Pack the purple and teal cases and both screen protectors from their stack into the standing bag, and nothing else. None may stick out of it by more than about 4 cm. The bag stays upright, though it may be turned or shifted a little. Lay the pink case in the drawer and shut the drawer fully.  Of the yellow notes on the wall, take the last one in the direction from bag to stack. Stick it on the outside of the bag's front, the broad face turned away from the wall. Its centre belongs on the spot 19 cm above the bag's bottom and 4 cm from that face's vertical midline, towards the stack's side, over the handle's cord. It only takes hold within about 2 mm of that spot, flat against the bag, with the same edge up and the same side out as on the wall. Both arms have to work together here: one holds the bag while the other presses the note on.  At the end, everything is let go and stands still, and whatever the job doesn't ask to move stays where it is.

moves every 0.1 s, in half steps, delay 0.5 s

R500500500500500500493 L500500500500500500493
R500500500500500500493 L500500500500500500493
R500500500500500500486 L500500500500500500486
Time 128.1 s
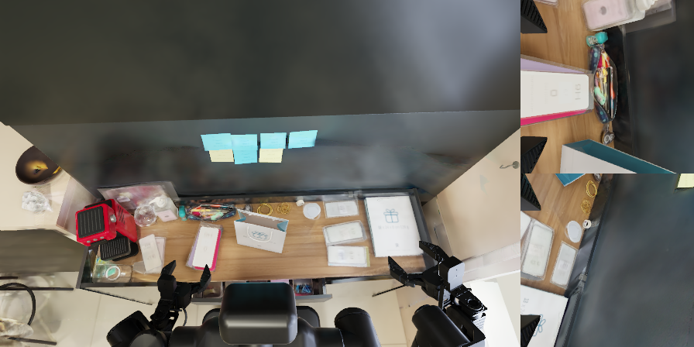C563 R607743312468558575592499540108e593757215 L438781310511558581599499486108e376707200

R500500500500500500488e504492489 L500500500500500500486
R500500500500500500492e504492489 L500500500500500500486
L500500500500500500490
L500500500500500500494
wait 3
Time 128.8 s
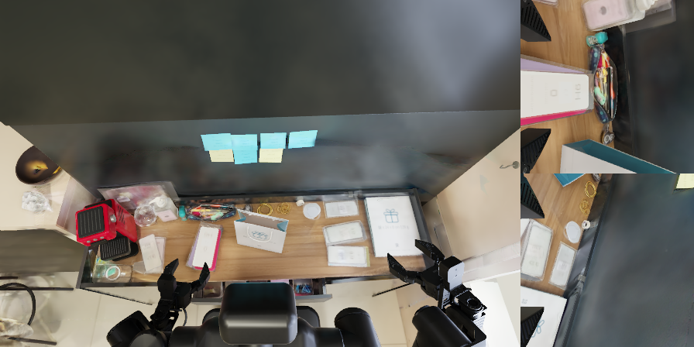C563 R607743312467558575592500540094e593757214 L438781310511558581599499486093e376707200

hold
hold
L502498503500502500500e498500501
L510494510506508501500e495500509
L520488520511518501500e487502523
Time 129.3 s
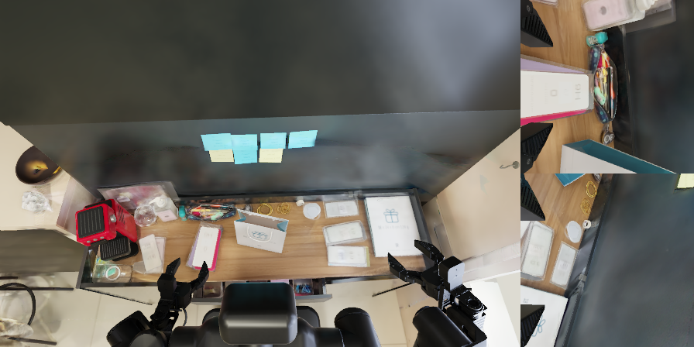C563 R607743312468558575592500540092e593757213 L438781310511558581599499486086e376707200

L532484528515528503500e480504533
L543478532521536504500e476506544
L556474532524544504500e474508554
L567474526526552507500e472508565
L576472519527560509500e473506575
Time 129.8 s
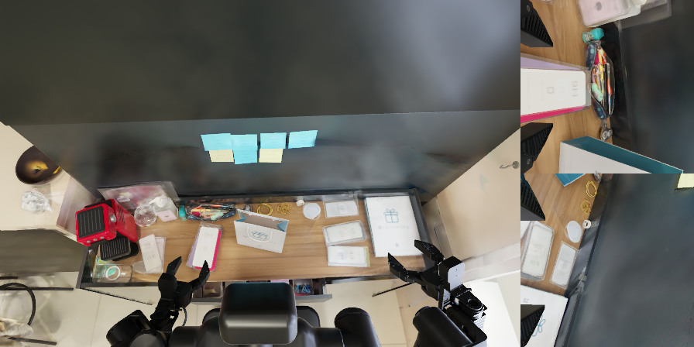C563 R607743312468558575592499540092e593756213 L440780311515556582598500482086e375707202

L581476505530568512500e476506583
L581480493532574515500e478506589
L575490476530578519500e483504595
L566502464531582524500e489502600
L549516456531584529500e496500605
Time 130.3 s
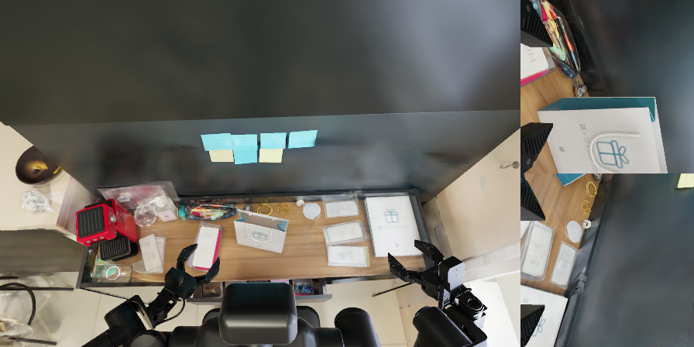C563 R607743312468558575592499540092e593756213 L458773317551539576579512440086e368709218

L527530456530584535500e504498606
L506542459530584538500e512498605
L483552472531580542500e519496605
L459556494533576545500e525490600
L444554516533570548500e531488595
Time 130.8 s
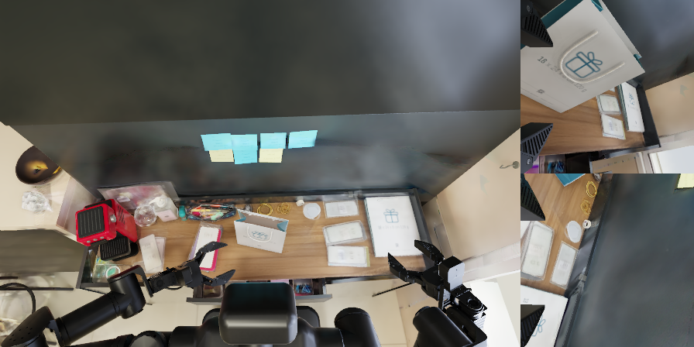C563 R607743312468558575592499540092e593756213 L478772308587538531513543411086e365710243

L433548540534564550500e536488591
L429536561534558550500e540486583
L429522578534552550500e542488576
L436508591533544545500e543488568
L445496594529536541500e541488559
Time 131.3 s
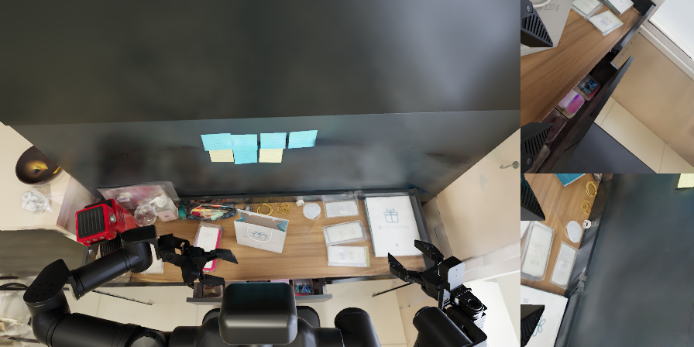C563 R607743312468558575592499540092e593756213 L473785299573566485440553440086e369709266

L452488591527530537500e540488550
L463482582525524531500e535488541
L473478569521518524500e526490530
L481480550515514516500e520494522
L491488530507508509500e513496513
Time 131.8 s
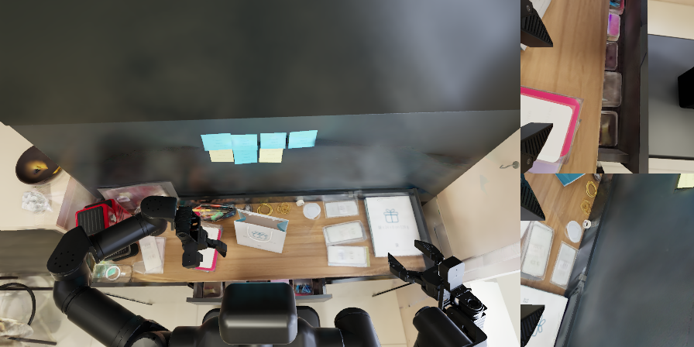C563 R607743312468558575592499540092e593756213 L453793318522596485402522496086e379705287

L497494512e508498507
L499498506
hold
hold
hold
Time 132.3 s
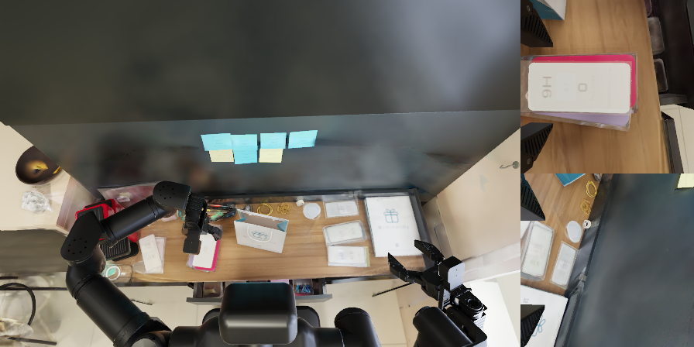C563 R607743312468558575592499540092e593756213 L446789333501600499401501514086e386703295

hold
R500498503e504498502
R496492508500494497500e515492503
R492486519499488493500e529484508
R488480530501482489500e543476512
R478474537502476486500e552466518
R472468542502472486500e561456523
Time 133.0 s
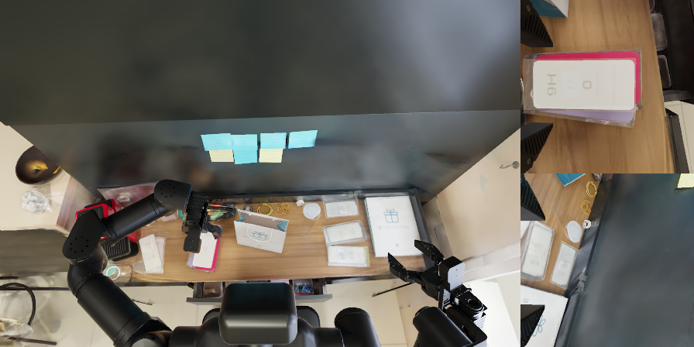C563 R607742312468558575592499540092e594756213 L446789334500600499401500514086e387703296

R461464548502468483500e570446531
R452462553501466482500e575434537
R438458554501462482500e576422545
R424458552500460484500e572414553
R413460548499458486500e565406561
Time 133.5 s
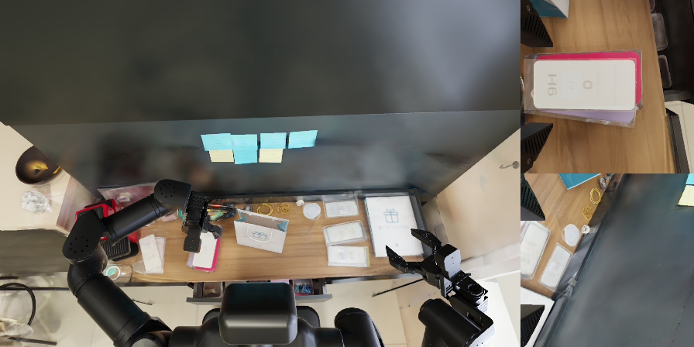C563 R603736320460560570582490556092e605748218 L446789334500600499401500514086e387703296

R402462544499458486500e558396567
R393464538499460488500e547390573
R383468529495460491500e535386580
R376472521492462493500e521382585
R371476515491464495500e507382586
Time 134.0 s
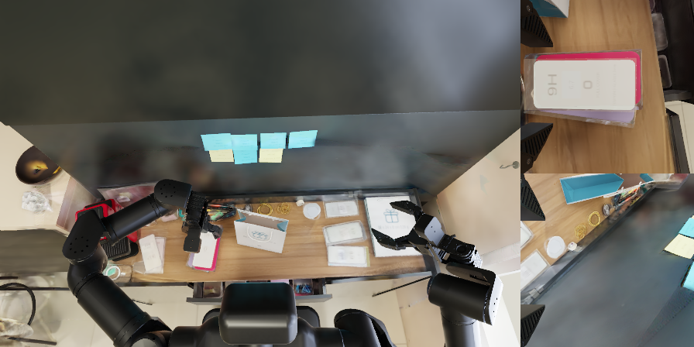C563 R587726332449565557560479577092e621731228 L446789334500600499401500514086e387703296

R371482510490468497500e492386587
R371486505489472499500e478394586
R371492497487476500500e467400584
R378494494487482500500e458404576
R385496493487484500500e452416571
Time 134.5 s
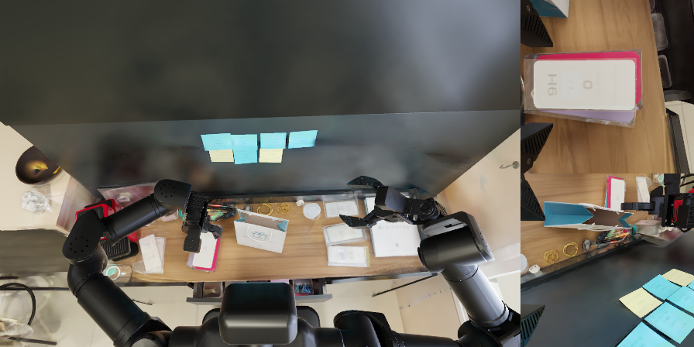C563 R557716340437570534527478594092e631703247 L446789334500600499401500514086e387703296

R395502493487488500500e447426565
R403506493487492500500e446438558
R415510493489494499500e447448549
R428510493490496500500e452458540
R444510493493498501500e462470530
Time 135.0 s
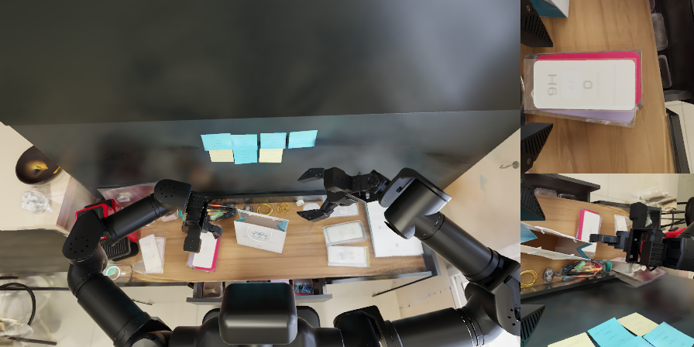C563 R520712340430571511504489599092e623676269 L446789334500600499401500514086e387703296

R461510495494498499500e470480521
R478506497e483488514
R493504501e492496506
hold
hold
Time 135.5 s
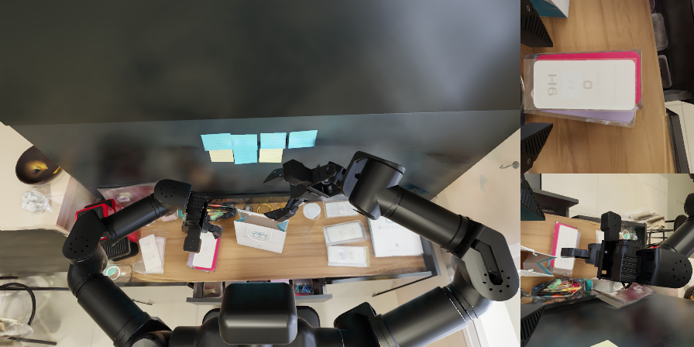C563 R499712338429570501499498600092e611663281 L446789334500600499401500514086e387703296

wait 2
L500524490
L499544483
L500536480
L498532484
L499534488
L498534484
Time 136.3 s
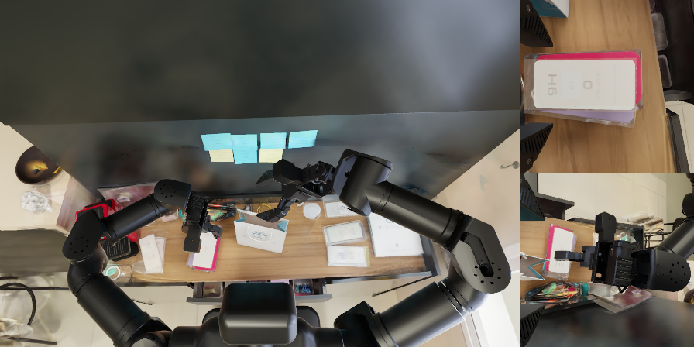C563 R496713337429571499499500600092e608660283 L446790334500600501401500514086e387704296

L500524487
L500520490
L499520493
L501520494
L499518496
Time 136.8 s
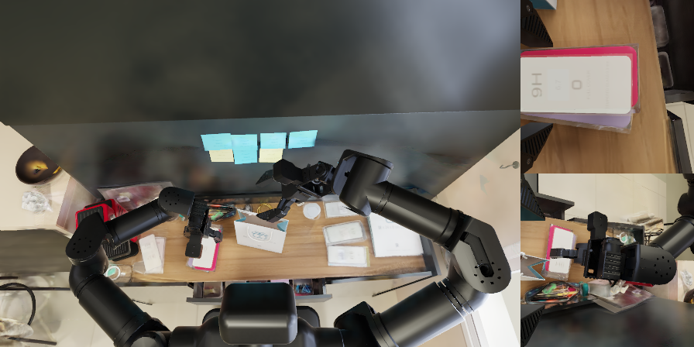C563 R496713337429571499499500600092e608660283 L445798332500600500401500514086e386707295

L499514496
L499514496
L500516497
L500512497
L500506497
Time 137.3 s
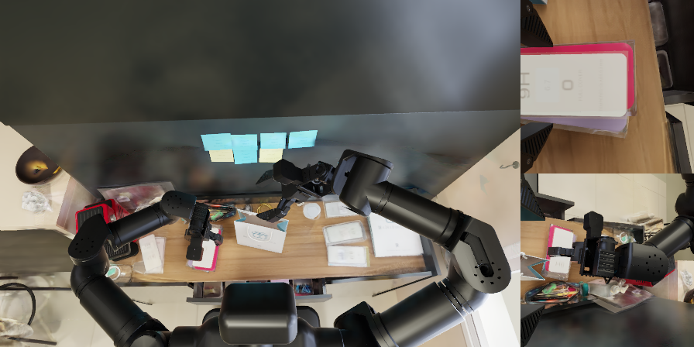C563 R496713337429571499499500600092e608660283 L445803331500600500401500514086e387709295

L500504497
L500504497
hold
hold
hold
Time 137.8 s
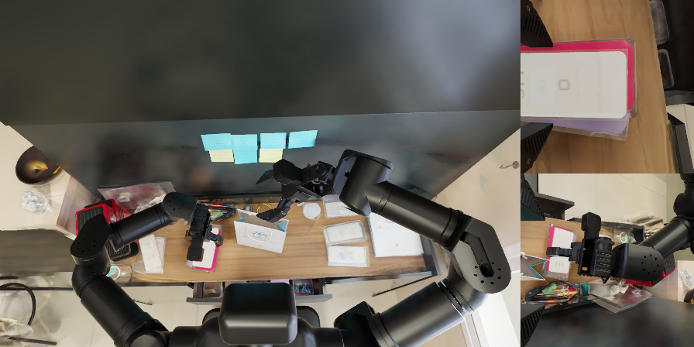C563 R496713337429571499499500600092e608660283 L445805330500600500401500514086e387710295

hold
L500502500
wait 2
L500500500500500500493
L500500500500500500493
L500500500500500500486
L500500500500500500486
L500500500500500500486
L500500500500500500489
L500500500500500500493
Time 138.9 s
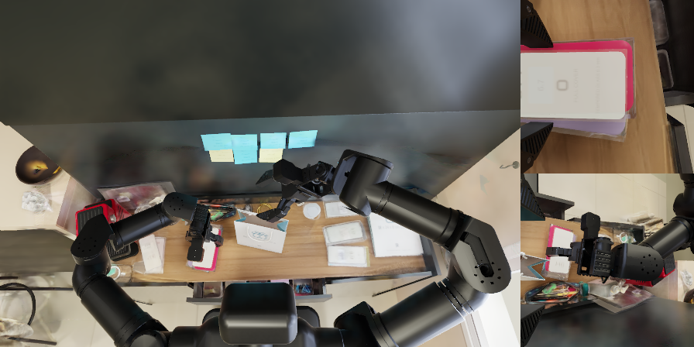C563 R496713337429571499499500600092e608660283 L445806330500600499401500514081e387710295

L500500500500500500493
L500486500500500500493
L500470500
L500448503
L500434503
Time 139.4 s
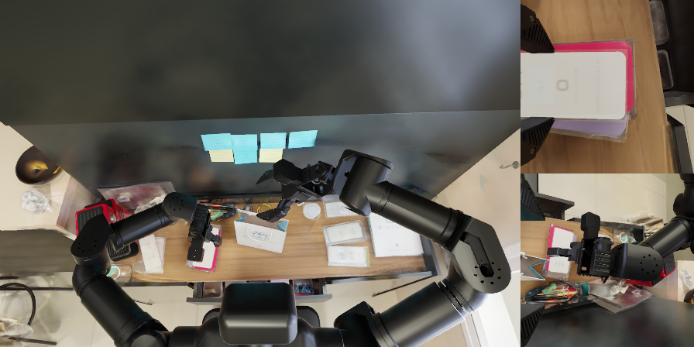C563 R496713337429571499499500600092e608660283 L445806330500600499401500514073e387710295

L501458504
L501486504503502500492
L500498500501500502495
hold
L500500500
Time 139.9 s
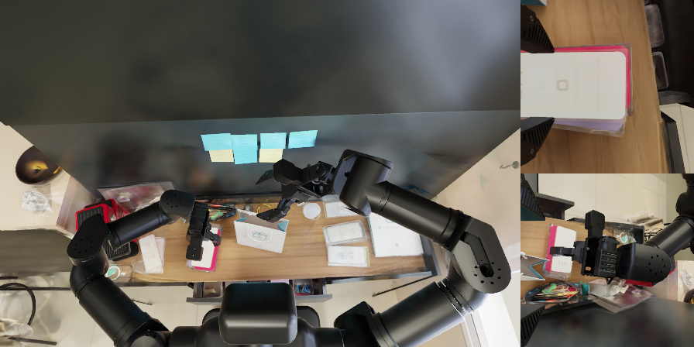C563 R496713337429571499499500600092e608660283 L445799330500600499401500513071e386708295

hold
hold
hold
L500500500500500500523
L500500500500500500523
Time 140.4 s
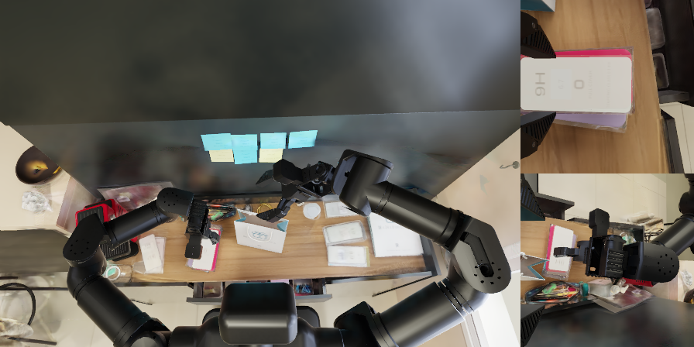C563 R496713337429571499499500600092e608660283 L445795330500600500401500513063e385706294

L500500500500500500517
L500500500500500500507
hold
hold
hold
hold
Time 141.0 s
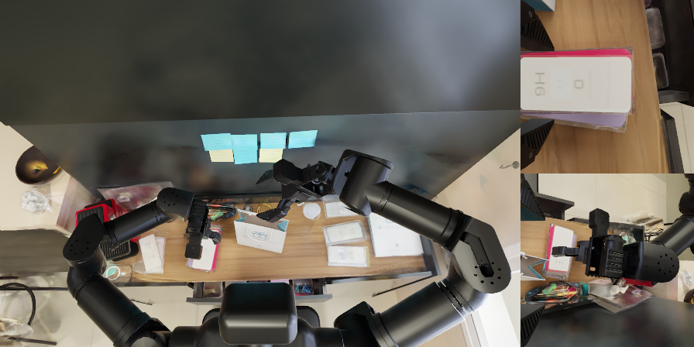C563 R496713337429571499499500600092e608660283 L445796330500600500401500513083e385706294

L501516494
L501528489
L500530484
L499520488
L499518493
L500518497
L500518497
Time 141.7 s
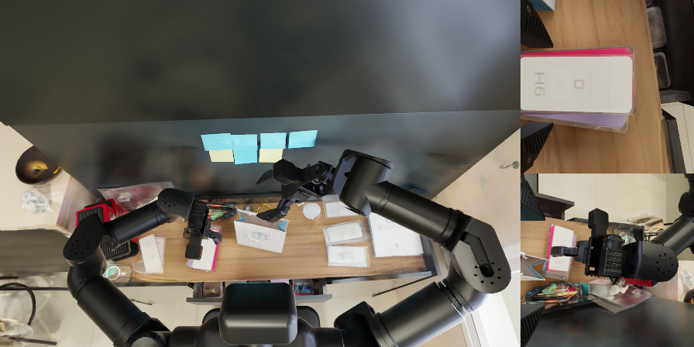C563 R496713337429571499499500600092e608660283 L445797330500600500401499514084e385706294

L500516500
L502514499
L502514499
L500514500
L499510498
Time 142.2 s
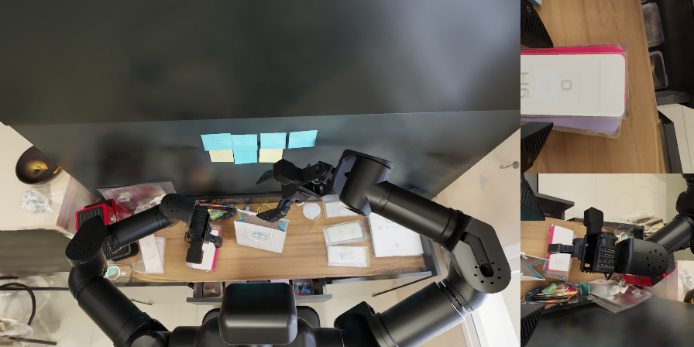C563 R496713337429571499499500600092e608660283 L445802328500600500401500514084e385709294

L500504500
hold
hold
L500504500
L500504500
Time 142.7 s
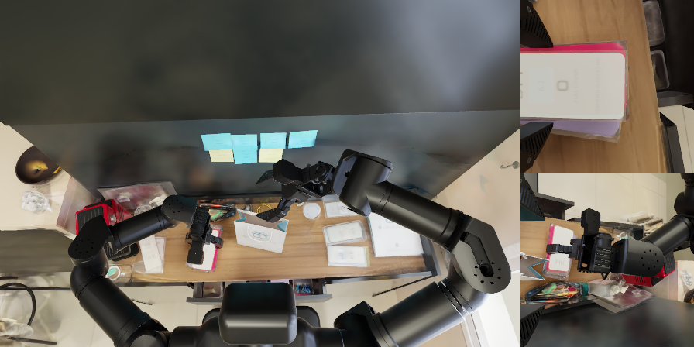C563 R496713337429571499499500600092e608660283 L445805328500600500401500514084e386710294

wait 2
L500502500500502500493
L500502500500502500493
L499500498500500500486
L499500498500500500486
L500500500500500500486
L500500500500500500489
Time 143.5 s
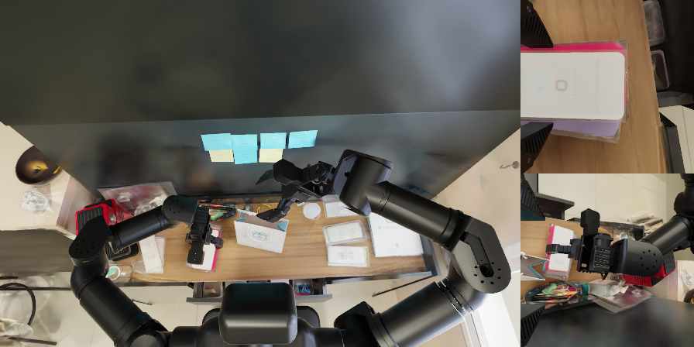C563 R496713337429571499499500600092e608660283 L445806328500600500401500514084e386710294

L500500500500500500493
L500500500500500500493
L500486500500500500493
L500470500
L500450503
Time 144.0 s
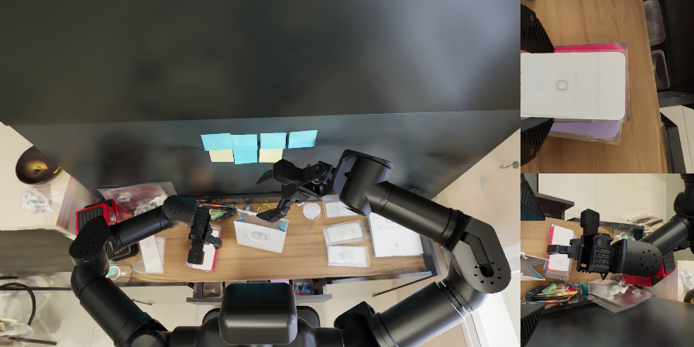C563 R496713337429571499499500600092e608660283 L445806328500600500401500514073e386710294

L501434504
L502456506
L502484506
hold
hold
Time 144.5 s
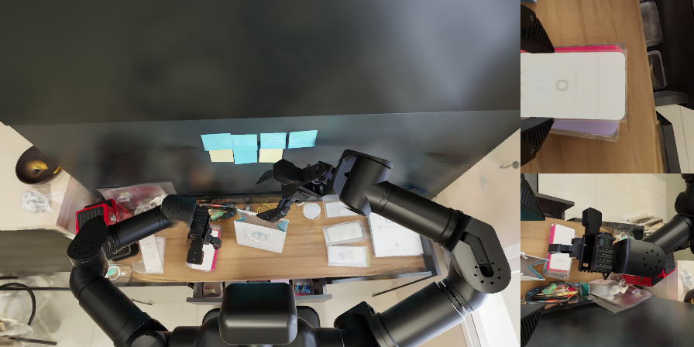C563 R496713337429571499499500600092e608660283 L445801327499600499401499513073e385709294

L504484502495486494490
L507468502489472489490
L506462511489466489490
L507462509489466489490
L506464508489466489490
L506464508489466489490
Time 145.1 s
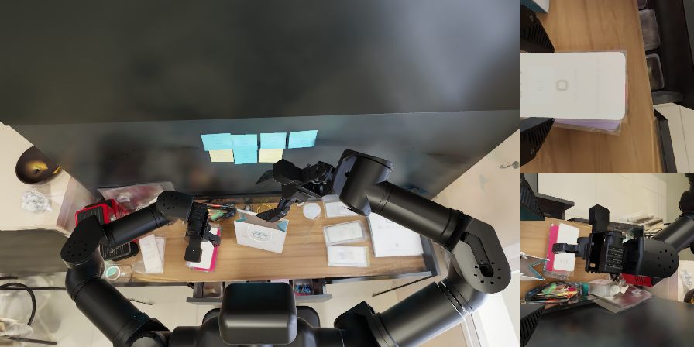C563 R496713337429571499499500600092e608660283 L446795327501600498401501512073e384706293

L507462509489466489490
L509462508489466489490
L508462507489466489490
L507462505489466489490
L508462507489466489490
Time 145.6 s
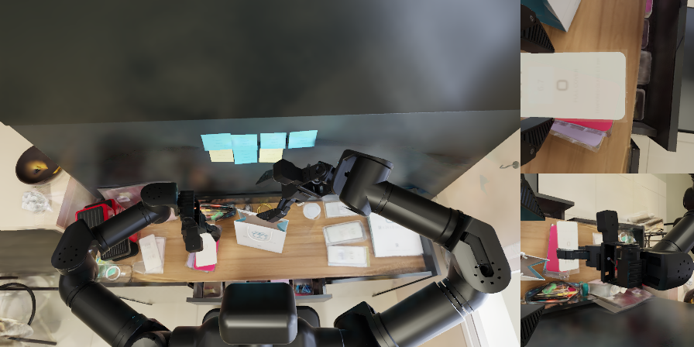C563 R496713337429571499499500600092e608660283 L448786327514598488402511482073e381704289

L509462505486466488490
L509462505486468488490
L508464504489468489490
L508462504489466489490
L509462505489466489490
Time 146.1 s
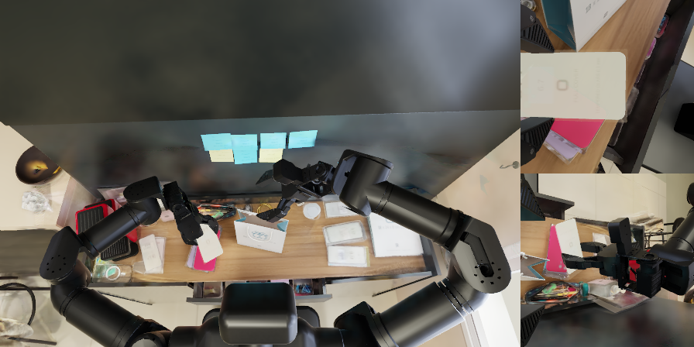C563 R496713337429571499499500600092e608660283 L451777328529594483415517451073e377703284

L511462507489468489490
L511462504489468489490
L511460504489466489490
L512460506487466487490
L515458506489468489490
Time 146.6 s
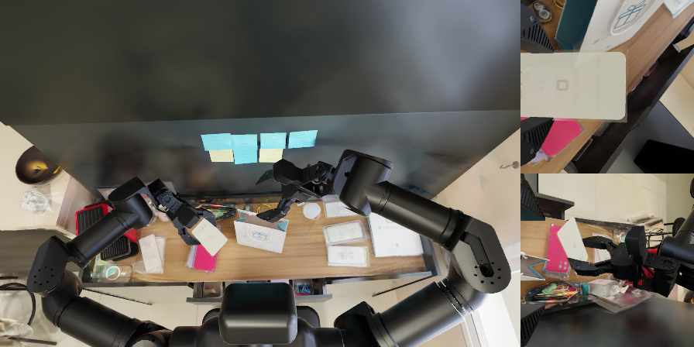C563 R496713337429571499499500600092e608660283 L453767329544588482436517425073e373702278

L515458506489468489490
L521454507489468489490
L523454510489466489490
L538444513489468489490
L548438516489470489490
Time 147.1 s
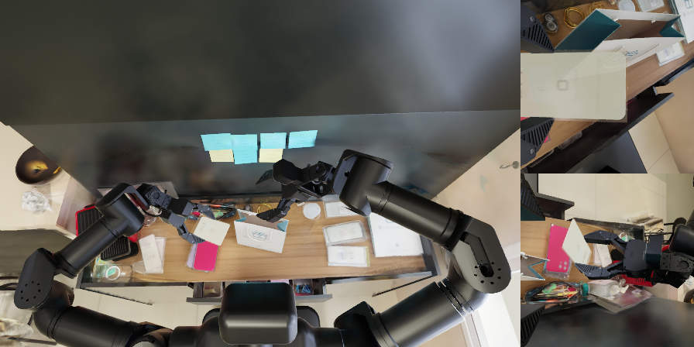C563 R496713337429571499499500600092e608660283 L457757330560579488467511406073e369701270

L567440521495482494490
L578444525500494500490
L579446522
L571448523
L557452514
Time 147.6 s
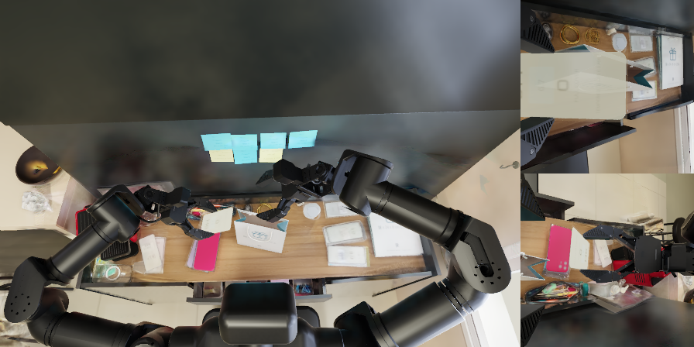C563 R496713337429571499499500600092e608660283 L465744333571571499498500400073e369698269

L546454507
L522472505
L507488505
L500498503
hold
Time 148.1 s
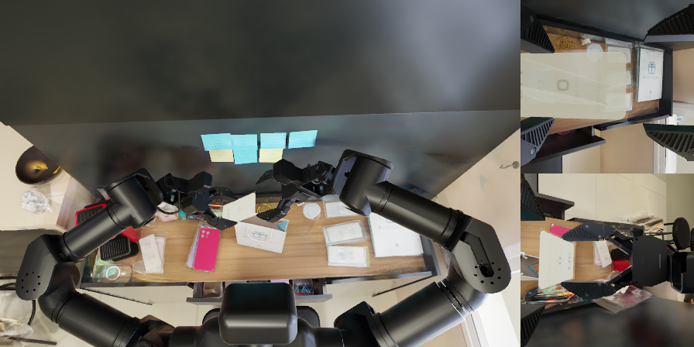C563 R496713337429571499499500600092e608660283 L484731337571571500500499400073e376692281

hold
R500500500500500500493
R500500500500500500493
R500500500500500500486
R500500500500500500486
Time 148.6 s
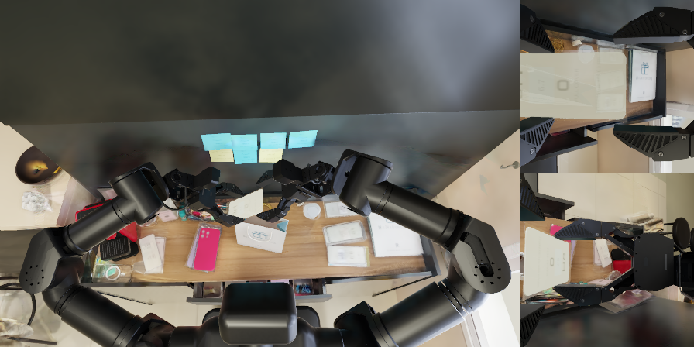C563 R496713337429571499499500600092e608660283 L487728337571571501501500400073e378689285

R500500500500500500486
R500500500500500500486
R500500500500500500487
R500500500500500500489
R500500500500500500493
R500500500500500500493
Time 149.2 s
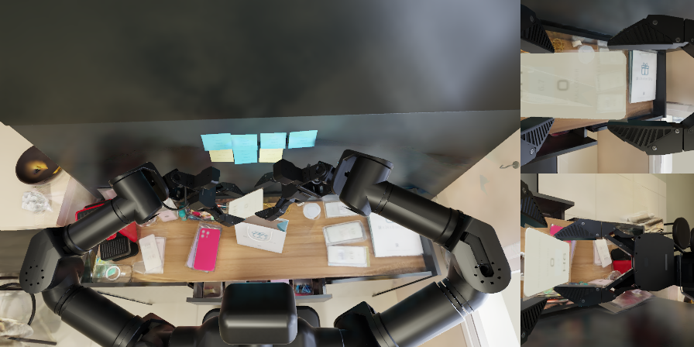C563 R496713337429571499499500600077e608660283 L487727337571571501501500400073e378689285

R500500500500500500493
hold
hold
hold
L500500500500500500525
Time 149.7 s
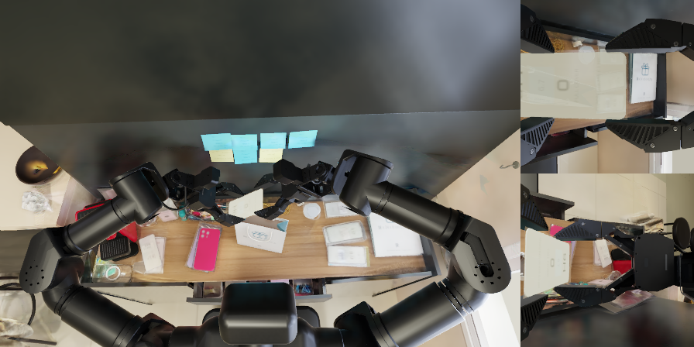C563 R496713337429571499499500600073e608660283 L487728337571571501501500400073e378689285

L500500500500500500525
L500500500500500500520
L500500500500500500509
hold
hold
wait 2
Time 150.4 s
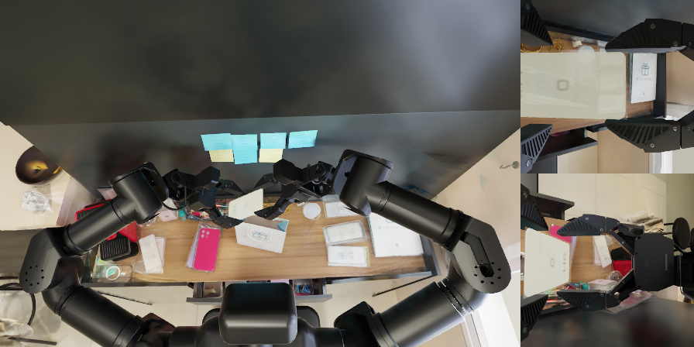C563 R496713337429571499499500600073e608660283 L487727337571571501501500400095e378689284

L462470500
L426440500
L408424509
L410424505
L447456506
L485486507
hold
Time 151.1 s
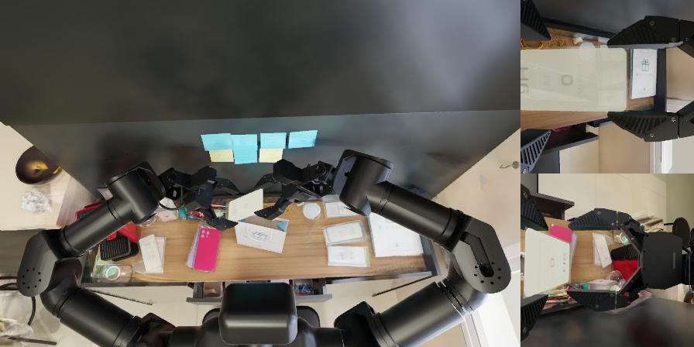C563 R496713337429571499499500600073e608660283 L480722336570571499500499400097e377688282

hold
hold
hold
L492526503500498503500e496508495
L475588504499494511500e488526484
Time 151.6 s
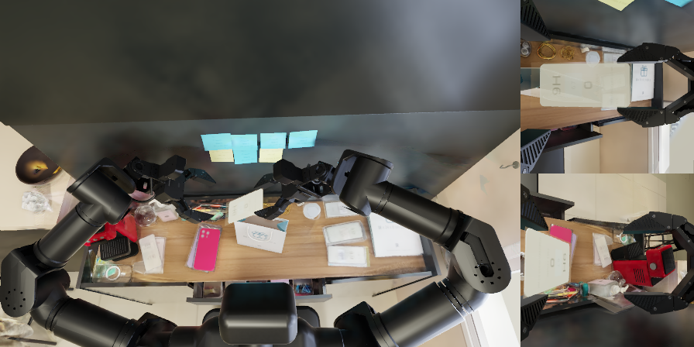C563 R496713337429571499499500600073e608660283 L468712337571571501501501400097e372689274

L453668496496490518500e477550467
L440732466494490525500e469566448
L439764419492494529500e469570428
L452758365491502525500e472564413
L472728321491508517500e477550396
L497680296491510512500e484530393
L520622296492510503500e491510398
L537566318493510495500e497498408
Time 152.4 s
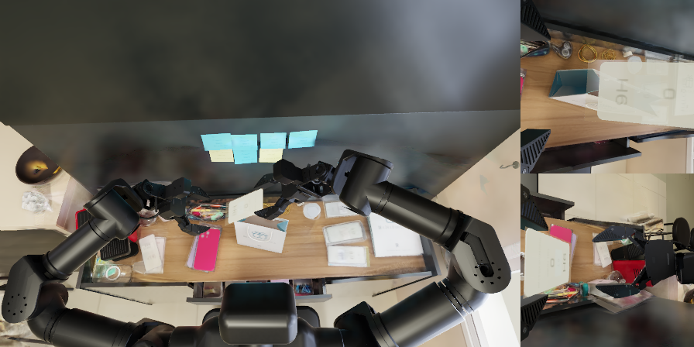C563 R496713337429571499499500600073e608660283 L456756334556583507509503400097e368698264

L538530361497506492500e500490429
L529510414498502494500e502490458
L515502460e502496483
L505498491
hold
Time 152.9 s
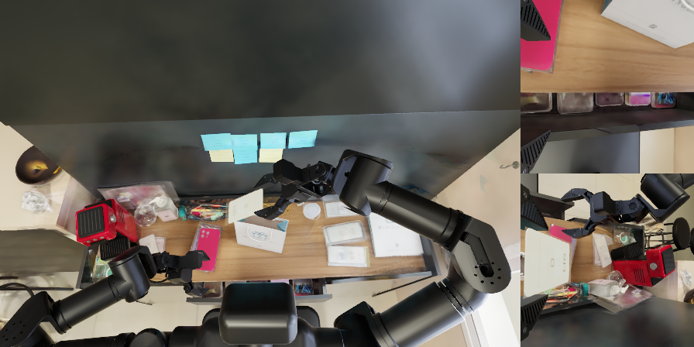C563 R496713337429571499499500600073e608660283 L454796290548588502502501400097e364706242

hold
hold
hold
R497496502503498500490e497498502
R487488506508490501490e489492506
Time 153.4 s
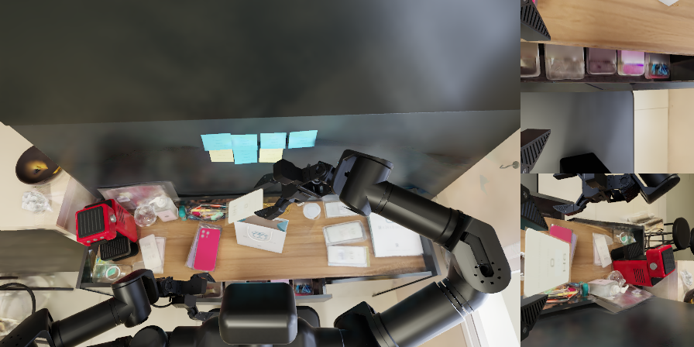C563 R496713337429571499499500600073e608660283 L458798279550587500501500400097e364705234

R472476507516476500490e477484513
R465468504523466497490e466478519
R460468498529456492490e458474521
R462476487533446487490e450470524
R471488479535438477490e443470525
R490504477536436469490e437470524
R505516481534434463490e436472522
R524526489532436457490e436474519
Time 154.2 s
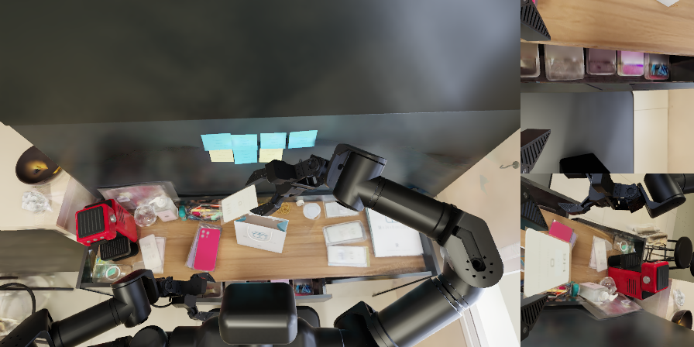C563 R490708338431572495479487597073e603657286 L458798279550586501501500400097e364705234

R538530500531442452490e438478515
R547526511529452452490e446482512
R544516517523460459490e453486509
R535508516518470468490e465492507
R523504513511484481490e480496503
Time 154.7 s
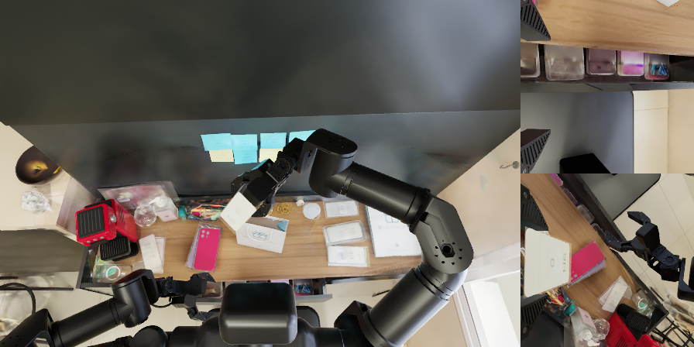C563 R488709332460591487424475560073e589650292 L458798279550586501501500400097e364705234

R507500505502494493490e491498502
hold
hold
hold
hold
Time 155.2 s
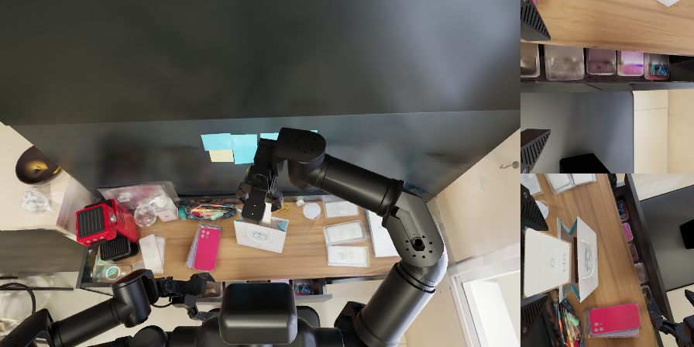C563 R499714335498600499403498524073e577646294 L458798279550586501501500400097e364705234

R499546506e501512512
R500648513500504497490e501542537
R506726501498502497490e502568554
R510694480496496498490e503562546
R508590478e503530520
R501518492
